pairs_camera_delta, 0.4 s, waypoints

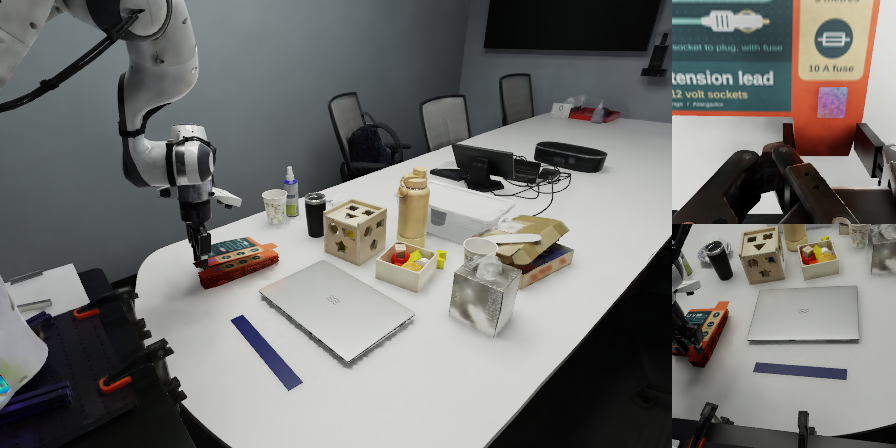R -355 96 1033, -1 96 29, 56 25 -79, 48. Camera 629, -2 -90 -44

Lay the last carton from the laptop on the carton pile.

position x=-2 y=+18 z=+38 rotation rx=+1.2 ry=-1.8 rz=-1.6 grip=-10
